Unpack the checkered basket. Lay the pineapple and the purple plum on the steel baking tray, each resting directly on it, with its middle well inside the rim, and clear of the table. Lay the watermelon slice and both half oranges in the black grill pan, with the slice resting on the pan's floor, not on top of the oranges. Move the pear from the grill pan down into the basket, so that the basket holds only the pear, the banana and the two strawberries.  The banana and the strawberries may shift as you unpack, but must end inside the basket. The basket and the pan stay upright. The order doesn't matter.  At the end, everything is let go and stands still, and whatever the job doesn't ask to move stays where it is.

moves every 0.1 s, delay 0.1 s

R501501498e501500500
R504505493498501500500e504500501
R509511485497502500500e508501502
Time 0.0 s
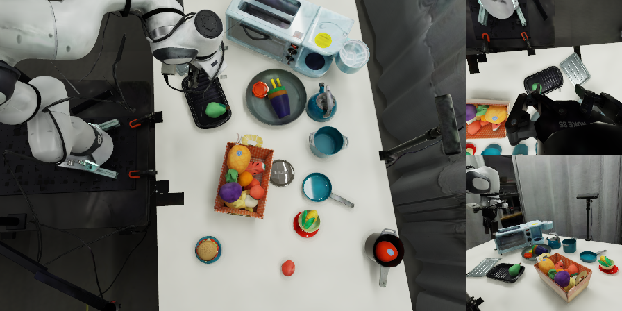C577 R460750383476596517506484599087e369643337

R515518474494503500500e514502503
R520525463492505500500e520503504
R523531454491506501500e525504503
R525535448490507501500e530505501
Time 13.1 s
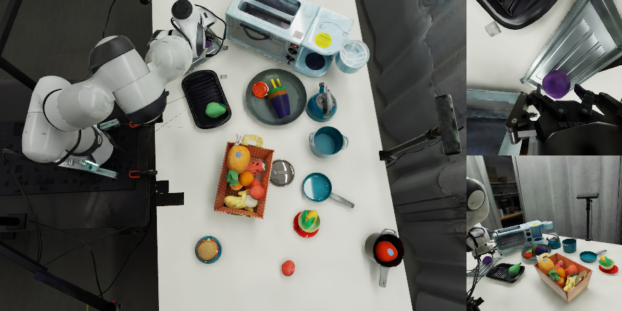C577 R463810451509595529405499531088e431683341

R496470491
R494450480
R492437468
R493440445496498501500
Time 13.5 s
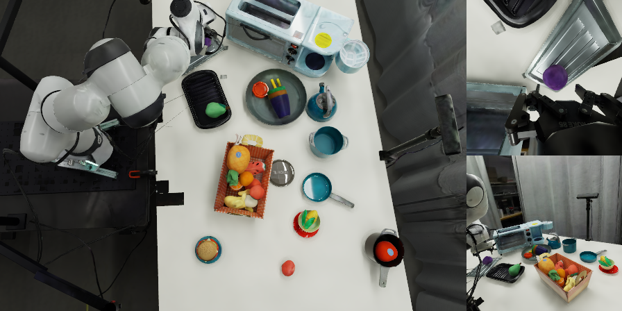C577 R464796448509594533405498532088e426676332

R493449427495496502500
R494464412495496504500
R494474406497495505500
R497480406498495506500
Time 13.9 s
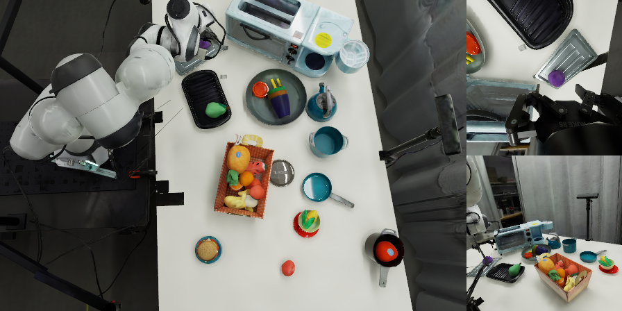C577 R465784428507595530405498530088e417668316

R500482410500495506500
R506483416501494507500
R511483421503494507500
R518485426505494508500
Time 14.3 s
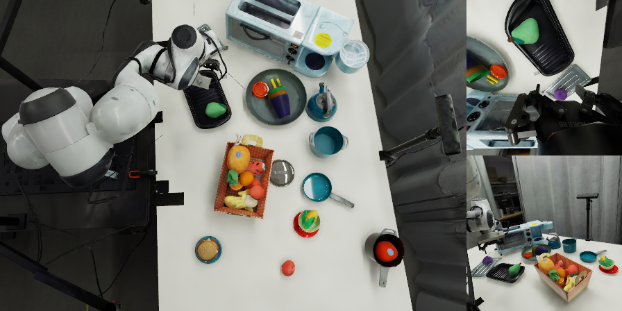C577 R468781394502597525404495528088e404667293

R522485430506494508500
R527487432507494508500
R533486434507494507500
R537486434507494507500
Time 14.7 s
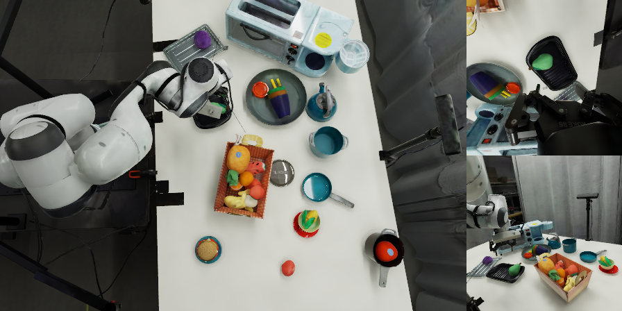C577 R475781372496597526404490525088e397672281

R539488433506494506500
R539490432506494507500
R540491431507494507500
R539492433507494507500
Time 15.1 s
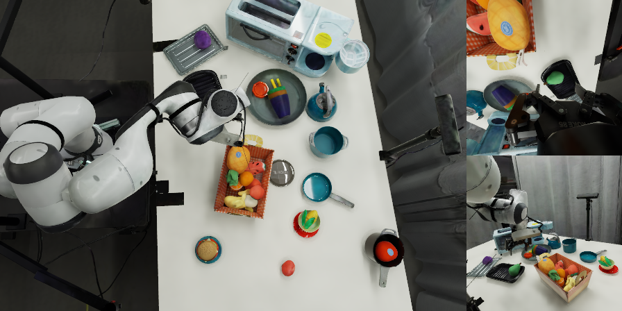C577 R486779349491596525403485522088e394678273

R539492434507495506500
R535493443507495506500
R532494452507495505500
R527495465507495505500
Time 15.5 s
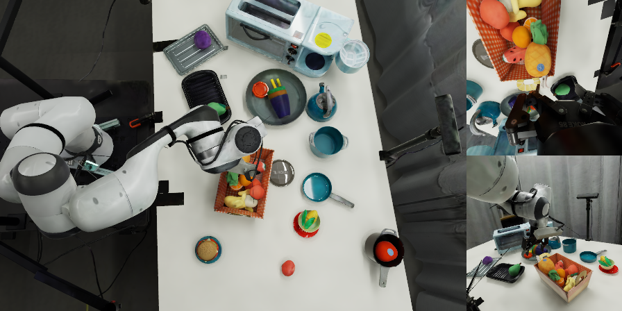C577 R495778326486596526404481519088e394683270

R523496473507495505500
R516496487506496504500
R511497497506497503500
R506497505506497503500
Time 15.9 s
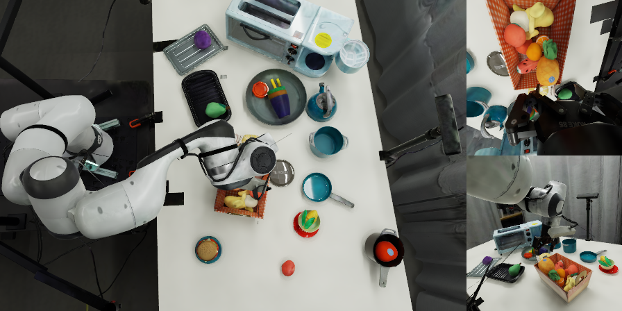C577 R500778318484595526404479517088e397686270

R503498507506497502500
R502498507506497502500
R502498506506498502500
R502499504505498502500
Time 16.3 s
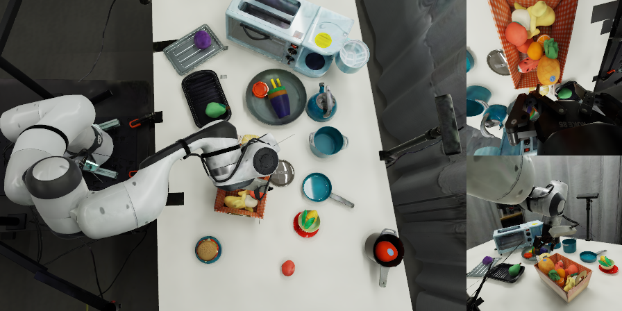C577 R501778319483594528404478516088e398687270

R502499503503499501500
R501500502
hold
hold
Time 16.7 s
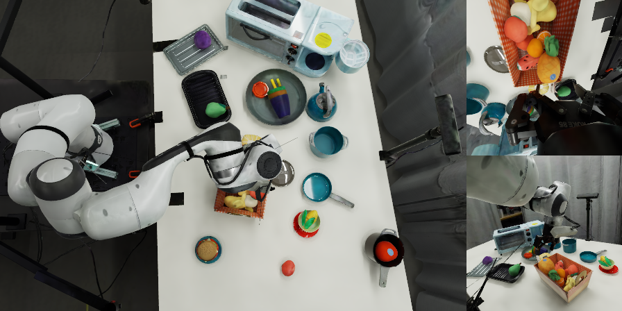C577 R501778320482593531404476514088e399688270

hold
hold
R499513498
R499526496
R500540496499501500500
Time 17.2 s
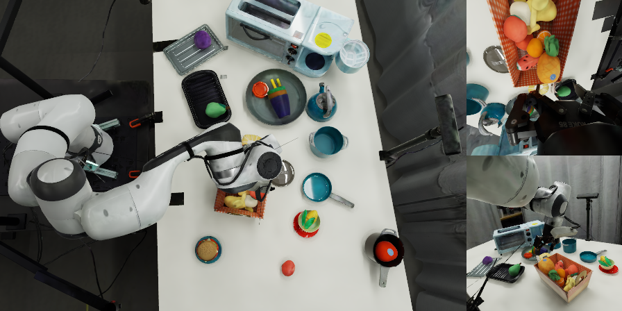C577 R501780319480593531404475514088e400689270

R502549498
R504549500
R504545502
R504537502500500497500
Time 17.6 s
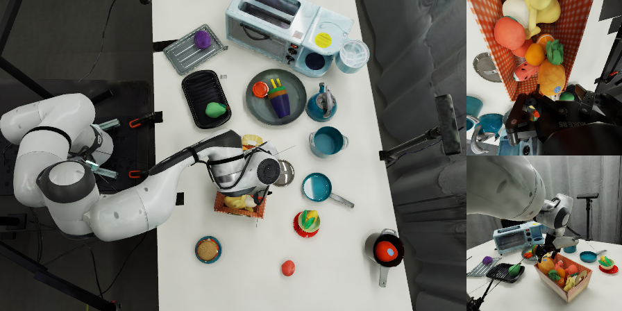C577 R500794318479593531405473515088e402694269

R505531502500500497500
R505521501499500496500
R505513500499500497500
R505507500498500497500
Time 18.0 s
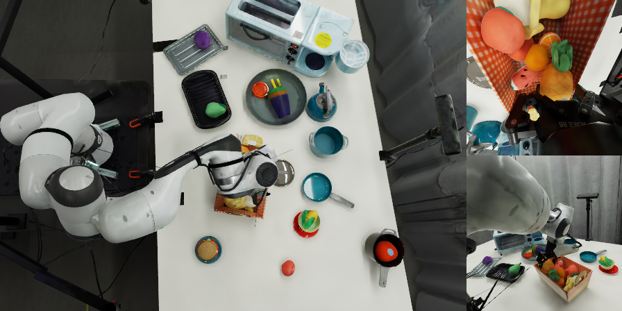C577 R500800319479592532405473515088e404697268

R505504499498500497500
R506503499498500496500
R506503499498500496500
R504503500499500497500
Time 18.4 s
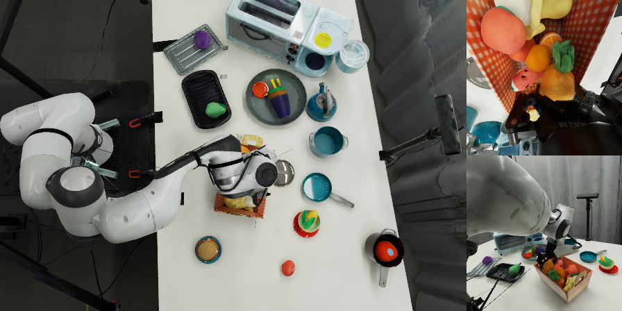C577 R501800318481593532404475515088e404697268

R501502501
R499502501
R499502501
R498501501
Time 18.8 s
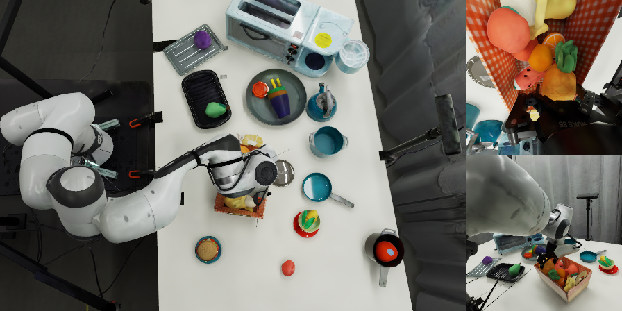C577 R501801318482593531404476514088e404697268

hold
hold
hold
hold
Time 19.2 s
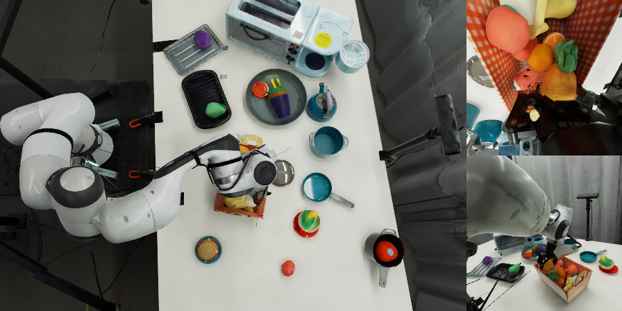C577 R501801319482593531404477515088e404697268

hold
hold
R500499500500500500460
R500499500500500500460
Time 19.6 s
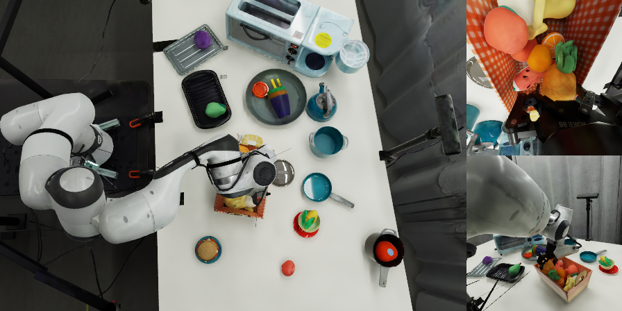C577 R501801318482593531404477515086e403697267

R500499500500500500460
R501500500499500501460
R501500500499500501460
R501500500499500501460
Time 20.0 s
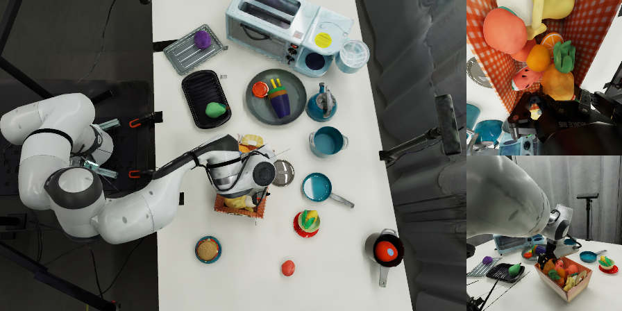C577 R501801318482593531404477515074e403697267

R501500500499500501460
hold
hold
hold
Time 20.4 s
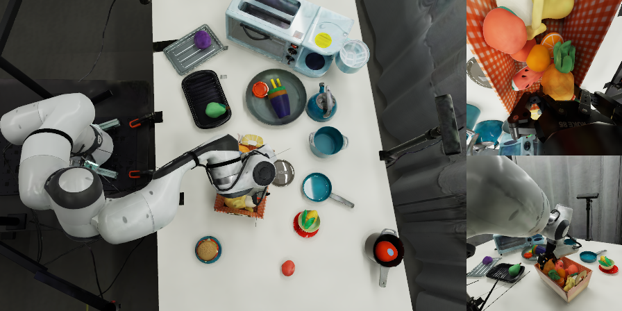C577 R501801319482593531404476516074e403697267

R503484499
R505469499
R505444500
R504424502
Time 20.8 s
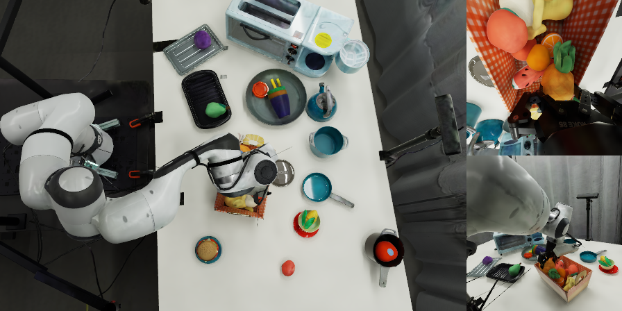C577 R503793320482593531404477515074e403694268

R484429518499498500490
R464442533498497500490
R443471549496496501490
R428494558496495502490
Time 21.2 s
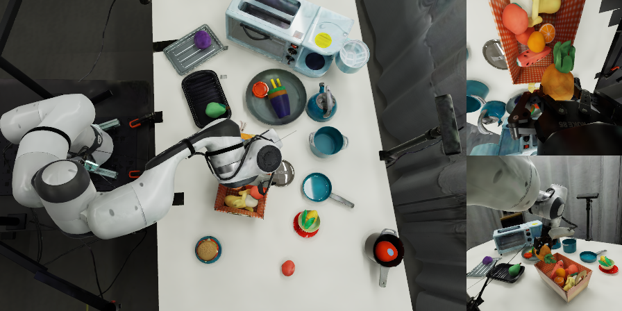C577 R500777328483594530403478513074e400688270

R423509562496496501490
R424514562497496500490
R425514560496496499490
R428513557495496498490
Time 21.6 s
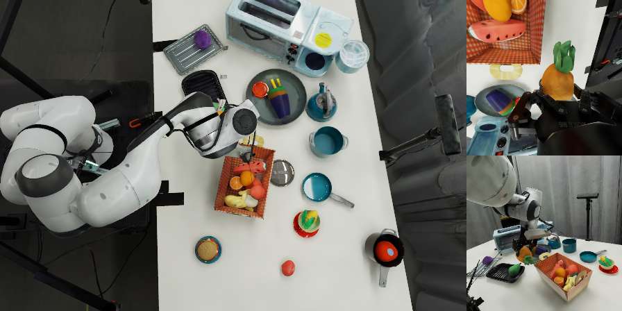C577 R477781352478594526403476507074e396682272

R431513557495496497490
R433514558495496497490
R438515561495496497490
R444516564494496497490
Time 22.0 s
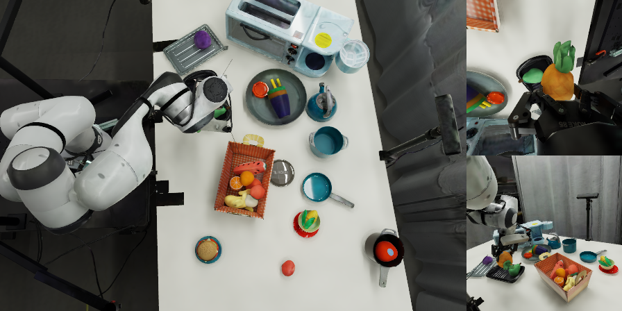C577 R457785373478595523403477503074e398678277

R454517570495497497490
R462517574495497497490
R474519577496499497490
R484520579497500497490
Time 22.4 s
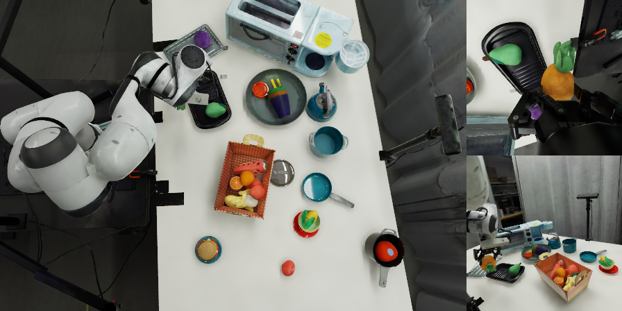C577 R444790398477595519403477500074e409675290

R496520577497501497490
R506518576498501497490
R511515568498501497490
R513513562499501497490
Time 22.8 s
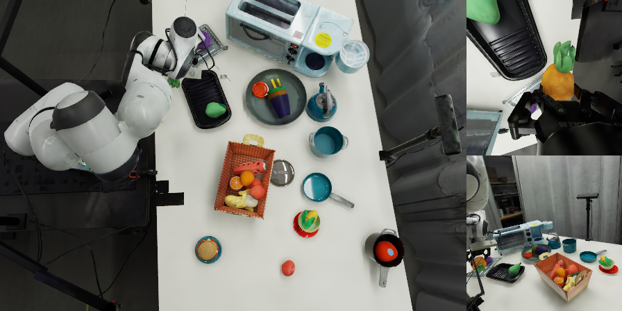C577 R441795419478596517403477500074e421676307

R511514551
R509517543
R505522529
R503526519
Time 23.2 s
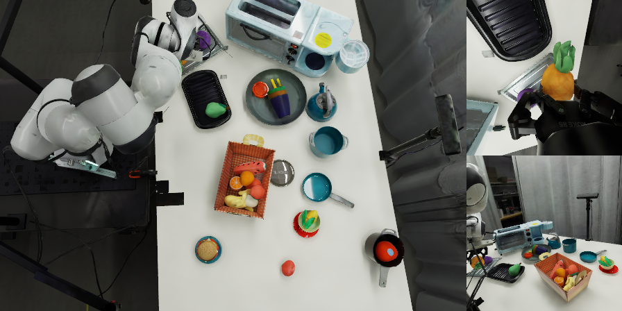C577 R442800433481597515402480500074e428679321

R502526510
R502525506502502501490
R502521504502502501490
R502517504
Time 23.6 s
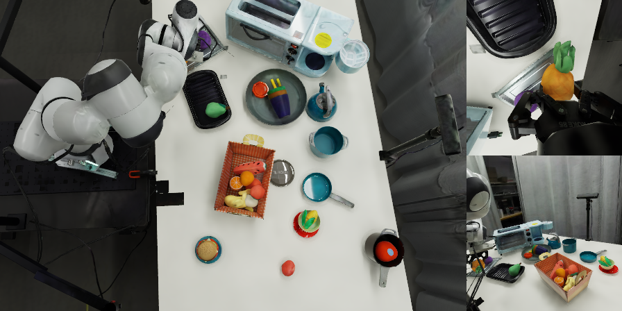C577 R442809434480597515402480501074e431683326

R502510504
R502505504
R503501504
R503499503
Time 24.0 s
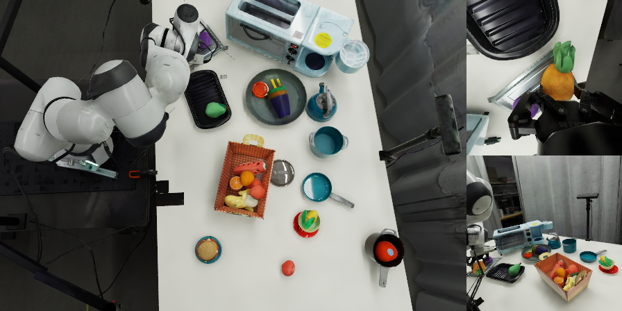C577 R442811435479597516402479501074e433685326

R503499503
R503499502
R502500502
hold
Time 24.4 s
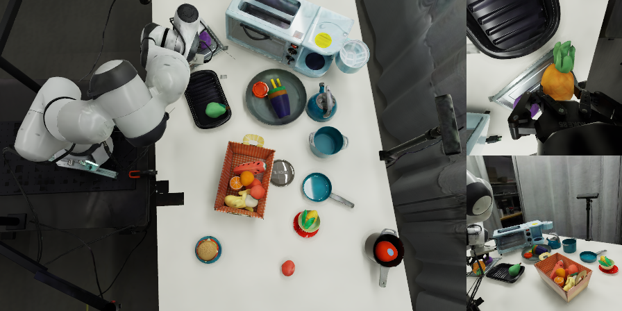C577 R442810435480597517402479502074e433685326

hold
hold
hold
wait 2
R500499499500500500514
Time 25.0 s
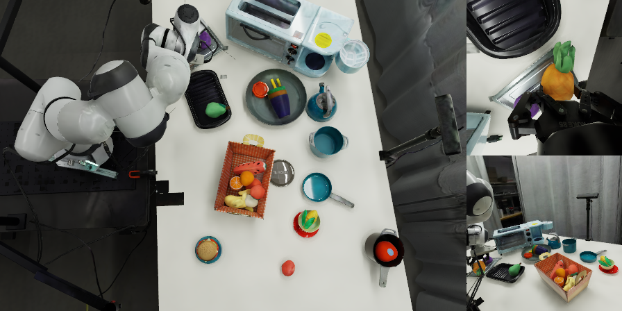C577 R443811435480596517402479502074e433685326

R500499499500500500514
R500499499500500500514
R500499499500500500508
hold
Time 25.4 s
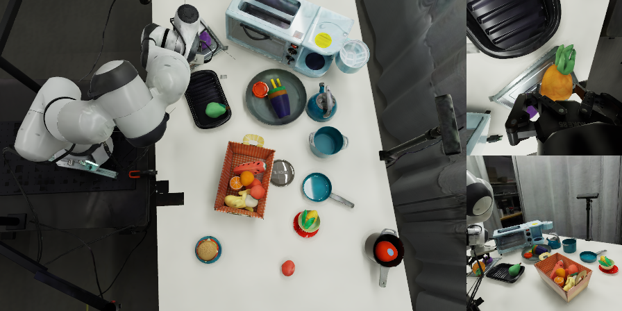C577 R443811436480596517402479502088e433685326

hold
R503484496
R507469493
R520451487
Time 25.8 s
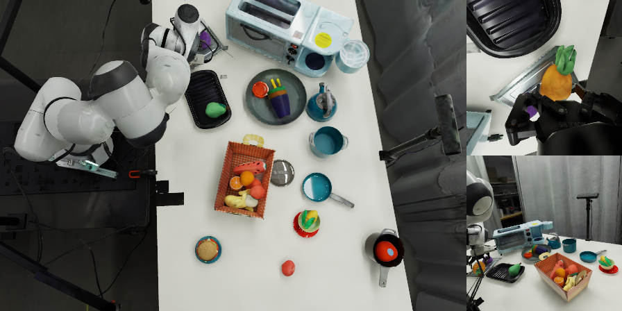C577 R444808436481596519402480502088e432684324

R530440479
R550447473498498501500
R566459471497497501500
R575471472498497501500
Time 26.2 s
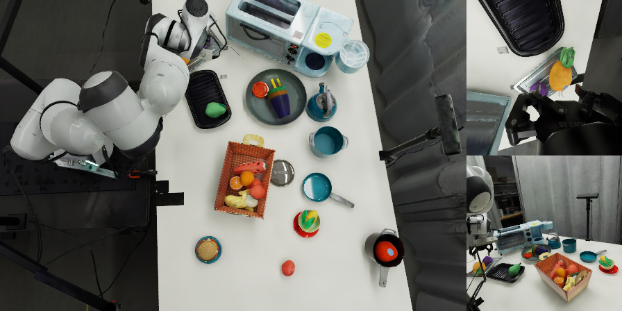C577 R458793430482596519402481504088e429682317

R578477476498497502500
R575479481499497503500
R572482484500496504500
R547489494501496505500
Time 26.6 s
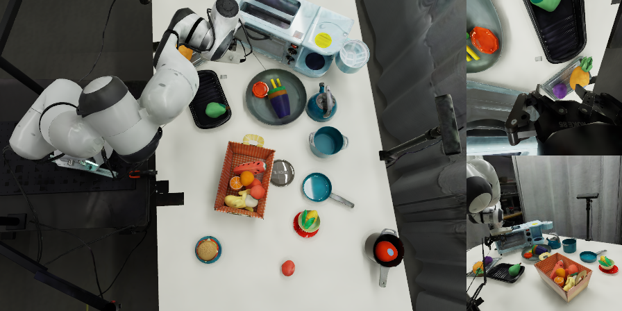C577 R484785421485597517401484505088e430683315

R522495502501496505500
R503500507501496505500
R494501507500496504500
R493500505500497504500
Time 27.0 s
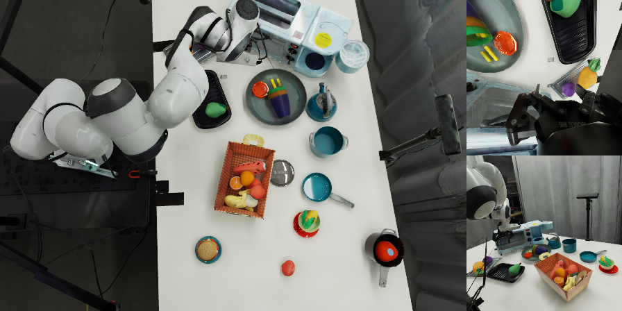C577 R490785421483597518402482504088e432686316

R494499502500497504500
R496499501500498503500
hold
hold
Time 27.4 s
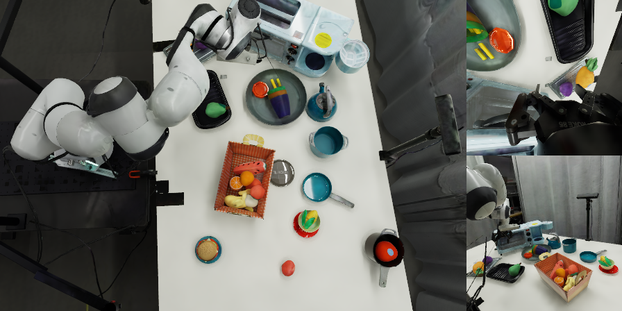C577 R489784422480596518402479502088e432687317

hold
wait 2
R501501497e499498500
R503503491499498499500e498496500
R505507480498496499500e495491500
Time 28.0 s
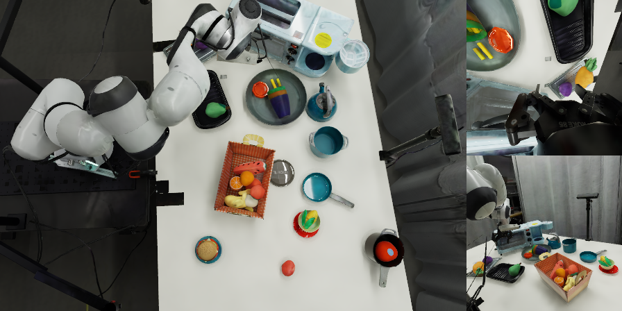C577 R489785421479596517402479501088e432687318

R509511467496494499500e492486500
R513513452495493498500e488479500
R517512438494492497500e483472500
R519509426494491496500e479467500
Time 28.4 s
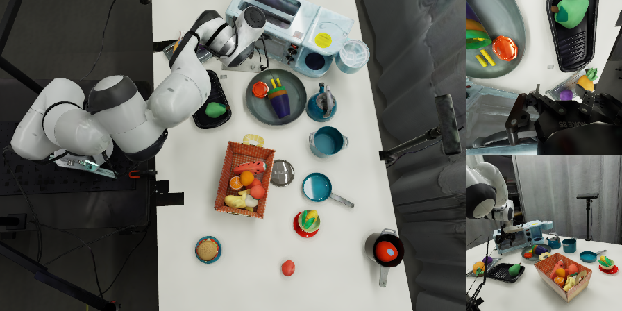C577 R492790410477596513403477495088e431684317

R521505415494490496500e475462499
R522501405494490495500e471459499
R520496397495491494500e467457500
R518490392495491493500e463456500
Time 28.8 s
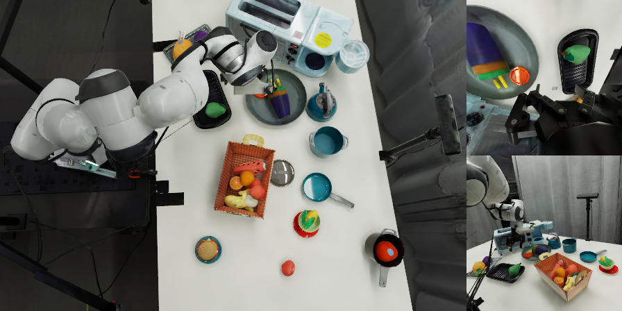C577 R502792380478597506403479485088e425676317

R514484388496492493500e460455501
R510477387496493492500e458456502
R505471388497494492500e457458503
R501466392497494491500e456460504
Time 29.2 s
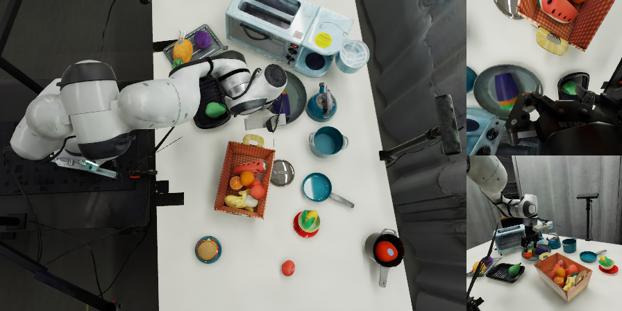C577 R509785346484599503403485479088e416666317

R496463399498495491500e456464506
R492463407498496490500e457467506
R488464418498496491500e460471507
R486468429498497491500e463475506
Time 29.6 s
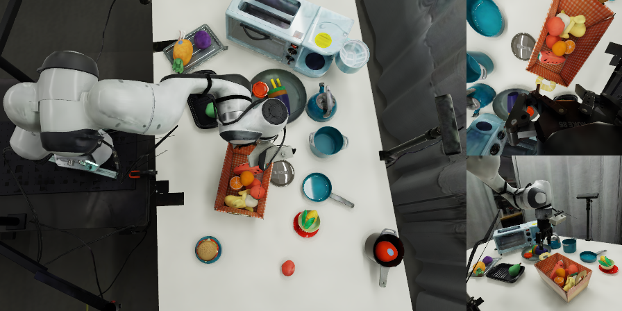C577 R511773320492600501403492475088e407659317

R484474442499497492500e468480506
R484482456499498494500e474484505
R485491472499499496500e481489504
R487500486e487493503
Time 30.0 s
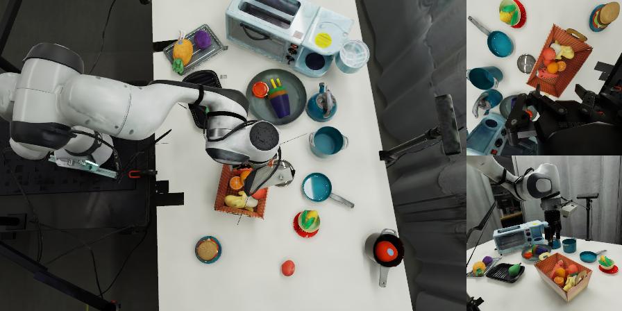C577 R510763303499600500404499472088e400654318

R489507495
R490510498
R491511499
R492510498
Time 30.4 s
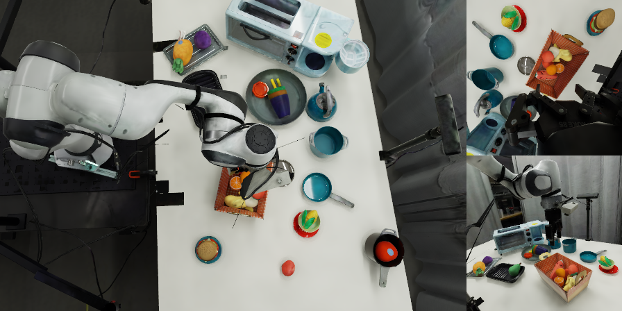C577 R509763303499600500404499472088e398653319

R492509498
R492507498
R494504498
R496501499
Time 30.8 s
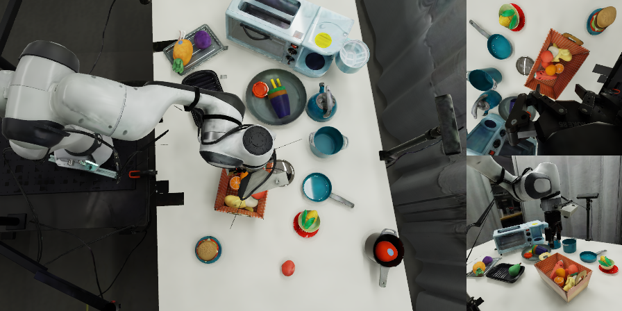C577 R508765302499600500404499472088e398653319

hold
hold
R501499502
R502500501
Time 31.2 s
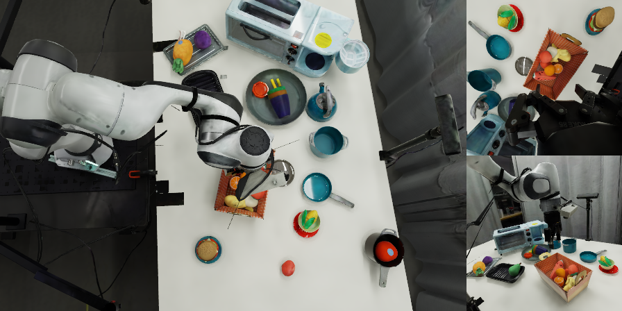C577 R507765302500600499404500472088e397652319

hold
hold
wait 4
R503517499500500500479
R504534498501500500479
